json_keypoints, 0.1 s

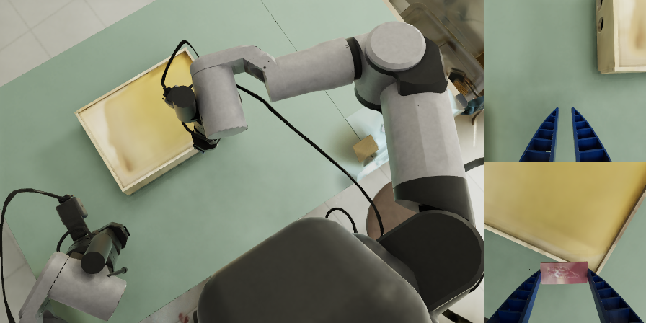R 383 -93 113, 12 6 -99, 45 -89 0, 62. L 325 229 90, 37 0 -93, 0 -100 0, 17. Camera 153 -23 983, 16 -10 -98, -54 -84 0
{"right": {"points": [368.1, -99.9, 231.4, 364.4, -56.0, 112.5, 401.7, -129.2, 112.7]}, "left": {"points": [280.8, 228.8, 201.9, 325.0, 210.2, 90.3, 324.8, 247.6, 90.3]}}

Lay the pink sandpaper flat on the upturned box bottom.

{"right": {"points": [393.3, -72.2, 232.2, 399.2, -46.4, 113.4, 417.9, -83.0, 113.5]}, "left": {"points": [280.6, 228.8, 201.8, 324.9, 209.9, 90.3, 324.8, 247.5, 90.3]}}
